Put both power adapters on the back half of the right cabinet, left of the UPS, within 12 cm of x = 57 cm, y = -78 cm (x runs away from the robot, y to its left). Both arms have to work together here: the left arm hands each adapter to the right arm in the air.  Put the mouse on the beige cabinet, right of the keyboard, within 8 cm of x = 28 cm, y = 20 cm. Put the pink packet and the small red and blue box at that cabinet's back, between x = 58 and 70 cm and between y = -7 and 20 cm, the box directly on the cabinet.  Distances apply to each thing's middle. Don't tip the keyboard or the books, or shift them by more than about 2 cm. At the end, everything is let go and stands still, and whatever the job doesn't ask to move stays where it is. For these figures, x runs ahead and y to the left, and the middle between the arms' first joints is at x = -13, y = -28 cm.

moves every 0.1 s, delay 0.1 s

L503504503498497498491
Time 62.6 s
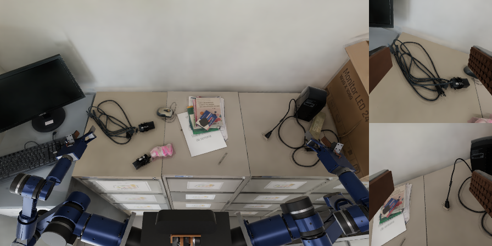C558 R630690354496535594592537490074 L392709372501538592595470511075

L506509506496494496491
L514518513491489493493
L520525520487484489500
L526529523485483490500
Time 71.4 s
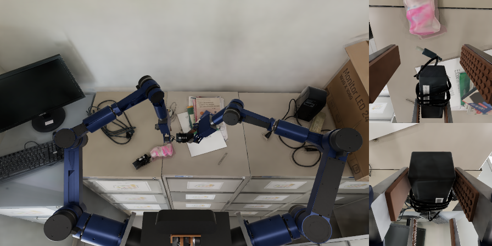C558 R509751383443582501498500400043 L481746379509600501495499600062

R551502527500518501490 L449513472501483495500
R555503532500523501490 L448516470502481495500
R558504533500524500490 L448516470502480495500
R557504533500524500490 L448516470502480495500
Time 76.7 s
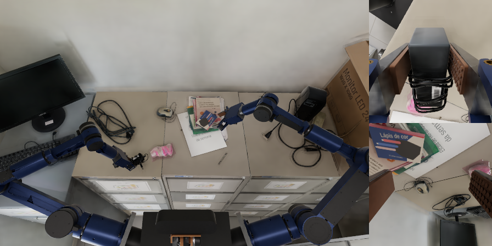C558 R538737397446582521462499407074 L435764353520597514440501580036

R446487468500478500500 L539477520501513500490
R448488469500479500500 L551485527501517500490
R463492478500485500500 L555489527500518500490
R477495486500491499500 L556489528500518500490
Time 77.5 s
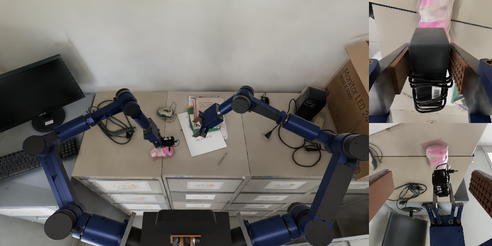C558 R512730382442582500499499400074 L476750375525597504485500599036

L538493517500511500490
L524496510500506500490
L511498505500503500490
L503500501
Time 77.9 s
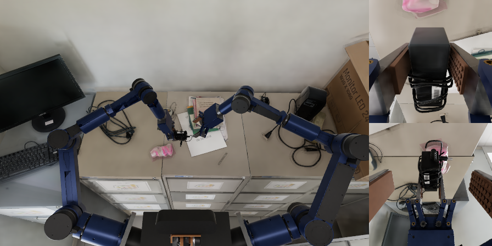C558 R512730382442582500499499400074 L490747382525597500500500600036

hold
hold
R494508500
R488516500500499501500
R482525500
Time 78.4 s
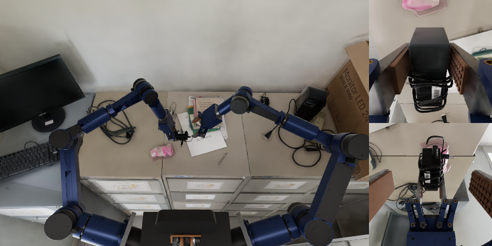C558 R510732382442581500499500400074 L491747382525597500500500600036

R477531500
R481528498
R485522498
R490514499
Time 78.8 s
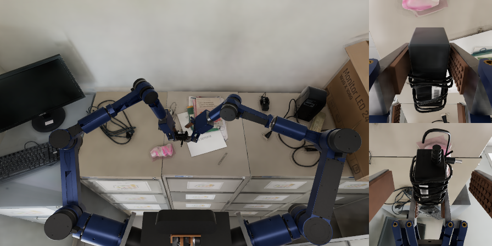C558 R501743382442581500500500400074 L491747382525597500500500600036

R494509499
R498504500500499500460
R500502500500499500460
R500500501500500500460
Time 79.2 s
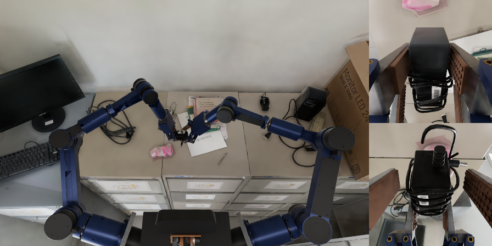C558 R499747382442581499501500400056 L491747382525597500500500600036

R499500500500500500460
R499500500500500500464
R500500500500500500464
R500500500500500500464
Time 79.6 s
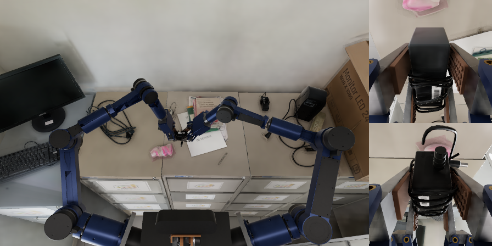C558 R499747382442581499500500400036 L490747382525597500500500600036

L500499500500500500524
L500499500500500500524
L500500500500500500522
L500500500500500500507
R505500500 L495495500
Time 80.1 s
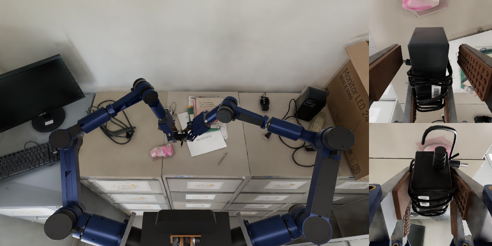C558 R499747382442581499501500400036 L490747382525597500501500600058

R510500500 L490491500
R520500501 L483488505501500500517
R529500502500502500490 L476485509502500500517
R539501510500510500490 L476497528505500499512
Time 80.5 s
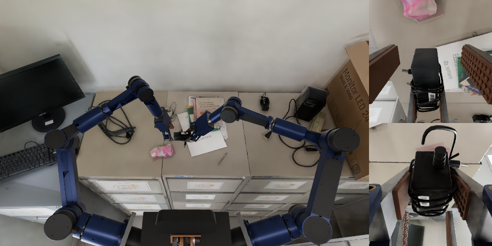C558 R505747382442581499501500400036 L485743383525597500501499600068

R546502517500517500490 L478511546509500499500
R553503523500524500490 L478519554510500499500
R558505528500529500490 L479522557510501499500
R560505529501529500490 L478523558510501499500
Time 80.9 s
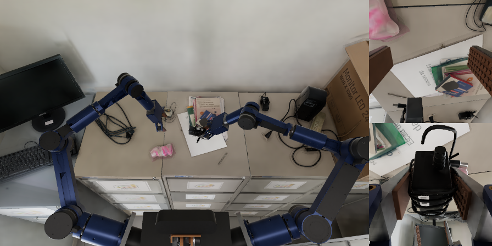C558 R526749389445582516470499404036 L476747403527595513503485599074

R560505529501530500490 L478523558511500499500
R559505529500530500490 L479523555510500500500
R559505528500529500490 L480522553509501500500
R560505528500530499490 L486516538507500499500
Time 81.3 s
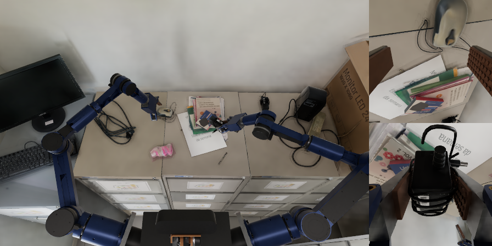C558 R552751402458582540430499428036 L467756429529591529504469595074

R559505528500530499490 L490511522504499500500
R558505528501529500490 L495505510
R559506528501530500490 L499502502
R558507527500529499490
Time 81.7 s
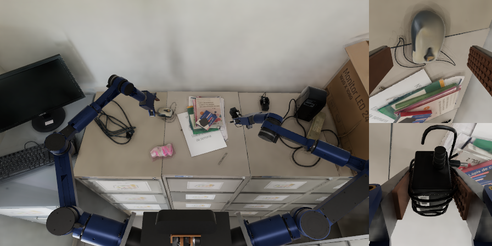C558 R578753415481582554405499468036 L463760437529590534503464593074

R556507526500528499490
R546515525500522500490
R537523523500516500490
R527535520499510500490
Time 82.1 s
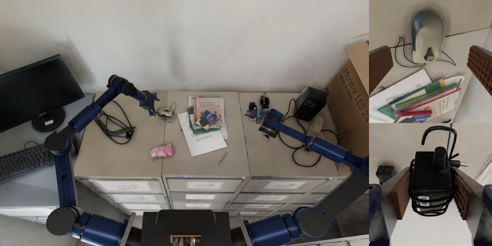C558 R601758426504582557400500507036 L463760437529590534503464593074

R517543518499503500490
R511539512
R508532507
R504520503
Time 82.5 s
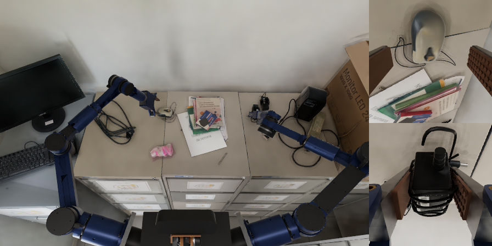C558 R608774433507582557401500513036 L463760437529590534503464593074

R501511500
R500505500500500500520
R500501500500500500520
R500500500500500500518
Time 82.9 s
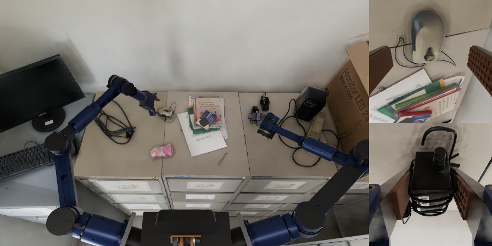C558 R609778433507582556401500513043 L463760437529590534503464593074

R500500500500500500506
hold
hold
R500494498 L504509503500503500500
R500487497 L506518507500505500500
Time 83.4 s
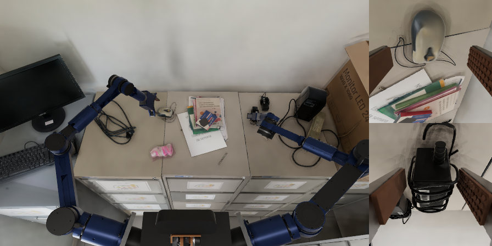C558 R609778433507582556401500513054 L464761438529590534505463593074

R499472495 L509527509500505500500
R499460493 L512533511500505499500
R498455487501500500522 L511530509
R499454481501500500522 L508525507
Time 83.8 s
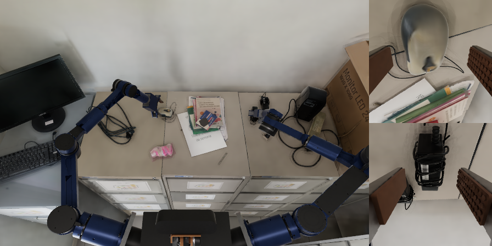C558 R608765430507582556401500513057 L468772442532589532511463592074

R499456471501500500515 L506517504
R500458463501500500505 L504511502
R500460461 L502505501500500501460
R501462460 L501501500500500500460
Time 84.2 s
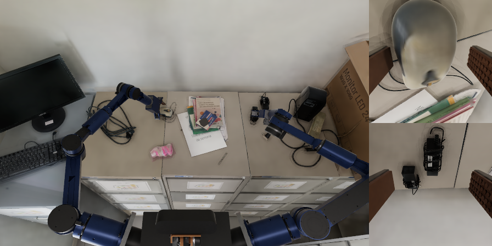C558 R608747416508582556401501512074 L470779444532589532511463592069

R500473472 L501500501500500500460
R500483484 L499500501500500500460
R501493492 L500500500500500500460
R500497499 L500500500500500500460
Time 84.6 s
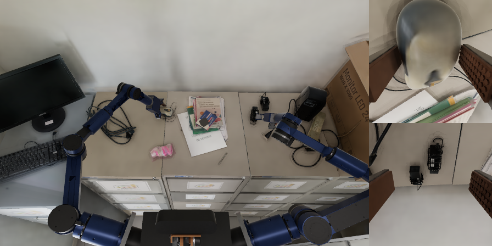C558 R608737405508582557401500512074 L470779444532589532512463592060

L500495500
L500490500
L500478500
L500468500
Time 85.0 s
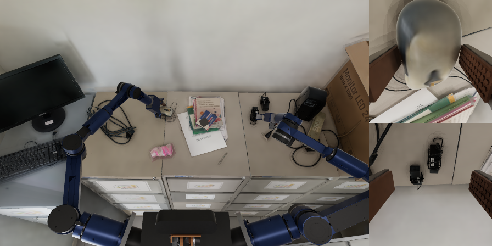C558 R608737405507582557401500512074 L470776444532590531512464592060

L500464501
L500464501
L500475501
L501485501
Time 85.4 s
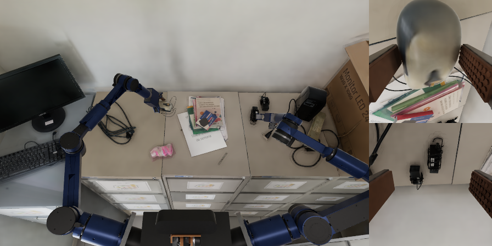C558 R608737405507582557401500512074 L470762444532589531512463592060

L501493501
hold
hold
hold
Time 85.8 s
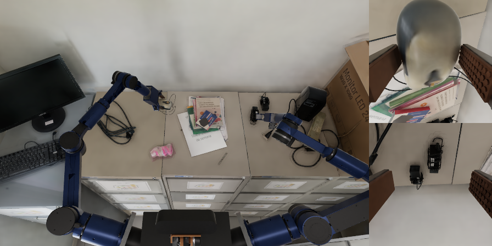C558 R608737405507582557401500512074 L470759444532589532511463592060

L493499494500499500490
L486497488500497500490
L470494476500495500490
L458491467500493500490
L450489463500492501490
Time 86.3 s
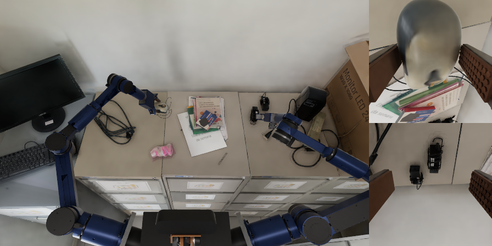C558 R608737405507582557401500512074 L462758435530590533506464593060

L449489462500492501490
L450490462500492500490
L450492461500491500490
L450494461500491500490
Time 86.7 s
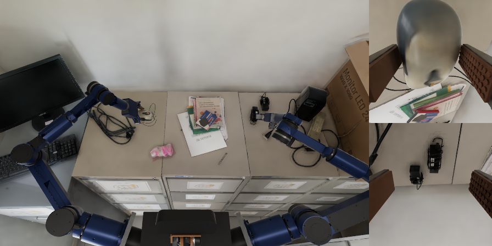C558 R608737405507582557401500512074 L440754418525590536495464593060

L450496461500491500490
L449499461500491500490
L450501461501492500490
L450504460501491500490
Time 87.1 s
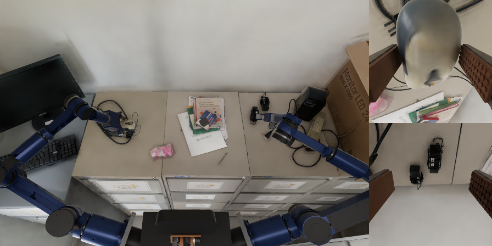C558 R608737405507582557401500512074 L419753401520590538483465592060

L450506461500490500490
L450507461500491499490
L450508460501491499490
L456515465500492500490
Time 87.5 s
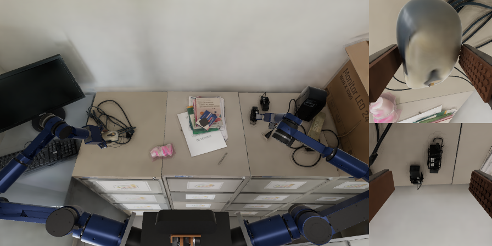C558 R608737405507582557401500512074 L397756384515590542471464589060

L463520471500493500490
L472530478500496500490
L480538484
L486536488
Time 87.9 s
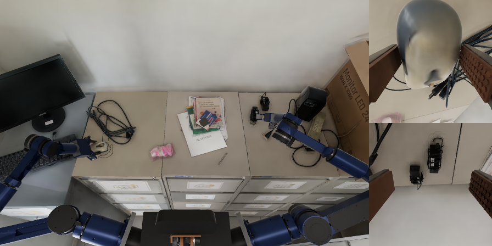C558 R608737405507582557401500512074 L384766373512589544465463586060

L491530491
L496520495
L498511497
L500504499500499500516
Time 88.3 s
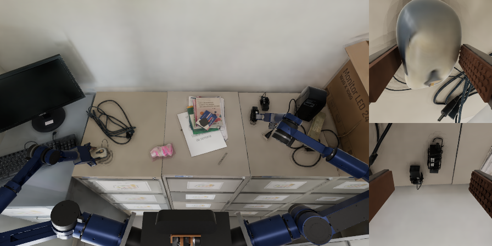C558 R608737405507582557401500512074 L381777370512590543464463586060

L500501499500499500516
L500500500500500500514
L500500500500500500506
hold
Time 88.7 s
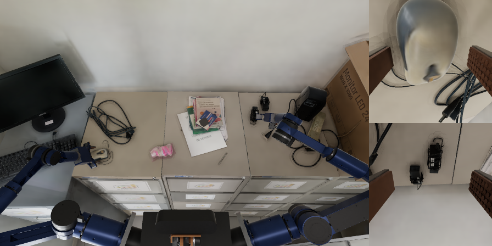C558 R608737405507582557401500512074 L381777370512590543464464586074

hold
L499493499
L499486497
L498471495
L498459493
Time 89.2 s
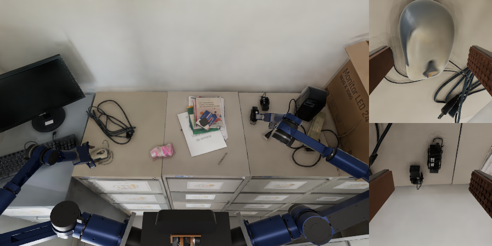C558 R608737405507582557401500512074 L380773369511590542464464586074

L508459496500501498500
L517464498500502497500
L533478502498503496500
L547489505496503495500
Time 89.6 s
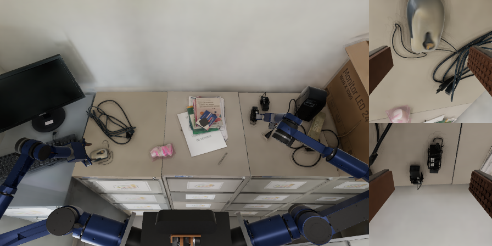C558 R608737405507582557401500512074 L385758366514591540464467587074

L555497504495505495500
L560501505495506494500
L561503505494505494500
L561504504494505494500
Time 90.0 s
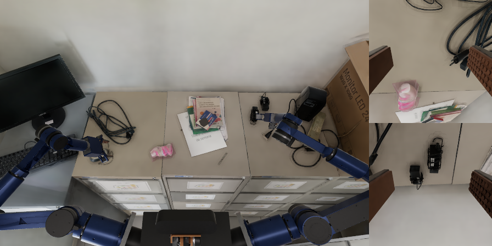C558 R608737405507582557401500512074 L409757368525591532467477591074

L561504504494506494500
L560504504494505495500
L561504504494505494500
L561504504494505494500
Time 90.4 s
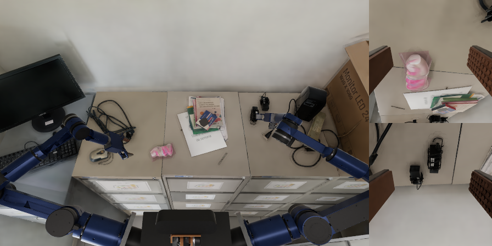C558 R608737405507582557401500512074 L436758371536591522471488595074

L557504503494504495500
L555503503495505495500
L538503502496504496500
L523502500498502498500
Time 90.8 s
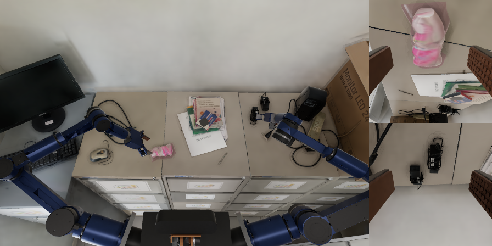C558 R608737405507582557401500512074 L459759372544589512477498597074

L511501500
L503501500
L500500500
hold
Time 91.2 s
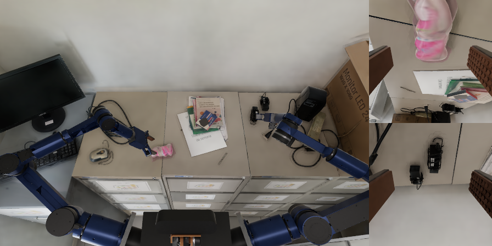C558 R608737405507582557401500512074 L464759372545588511478500597074

hold
L502506501
L505512501500499500500
L509522501499497500500
L512531501499496500500
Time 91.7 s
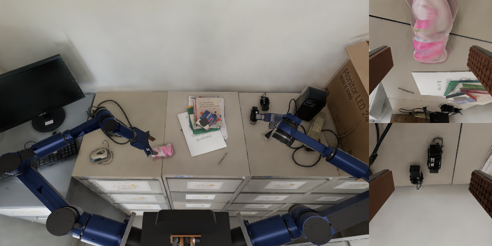C558 R608737405507582557401500512074 L465763373546588512476500597074

L512529500
L511525501
L510521501
L509518501
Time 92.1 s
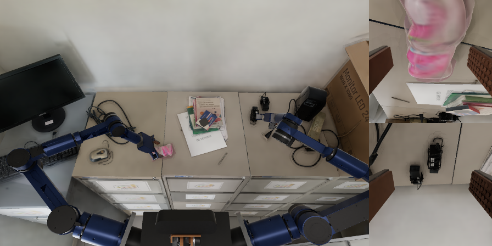C558 R608737405507582557401500512074 L470774374545588512473500596074

L506513501
L504508500
L502503500500499500495
L500501500500499500495
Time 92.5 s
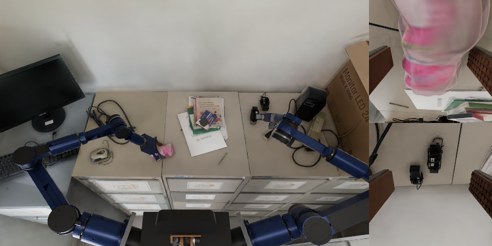C558 R608737405507582557401500512074 L473779375545588512473500596074

L500500500500500500495
L500500500500500500489
L500500499500500500489
L500500500500500500489
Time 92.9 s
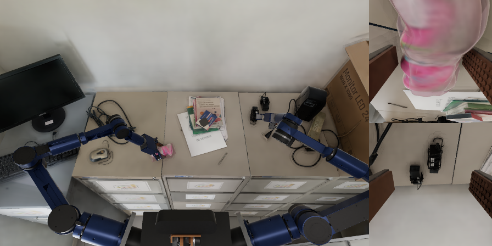C558 R608737405507582557401500512074 L473779375545588512472500596063

L500495500500500500489
L500490500500500500489
L500478500500500500489
L500468500501500500489
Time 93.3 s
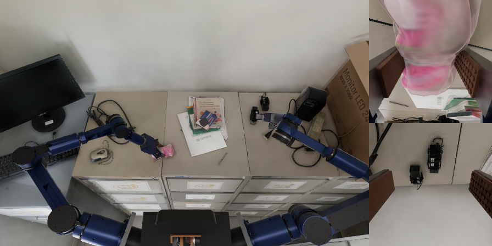C558 R608737405507582557401500512074 L473775374545589512473501596047

L500465501501500500489
L500465501500500500495
L501475502500500499495
L501485501501500499495
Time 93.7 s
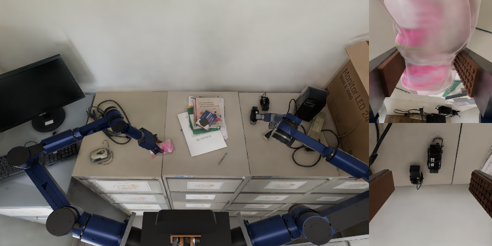C558 R608737405507582557401500512074 L473762374545589512472501596047

L500493500500500500505
L500498500
hold
hold
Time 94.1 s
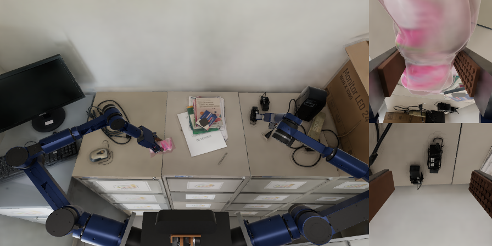C558 R608737405507582557401500512074 L472760375545588512472501596047

hold
L496500508501498500500
L491500516501495500500
L482502531500489500500
L474502544500485500500
L471502550500483500500
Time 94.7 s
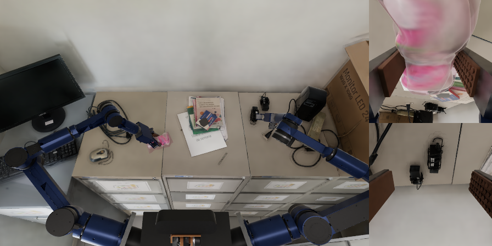C558 R608737405507582557401500512074 L467760385543588518461500592047

L469503553500481500500
L469503553500481500500
L469502553500482500500
L469502553500482500500
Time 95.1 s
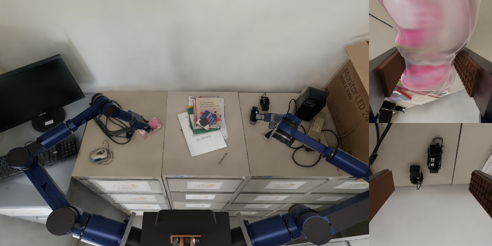C558 R608737405507582557401500512074 L453760408537588530436500577047

L470503553500482501500
L470503553500482501500
L470503552500482500500
L470503552500482500500
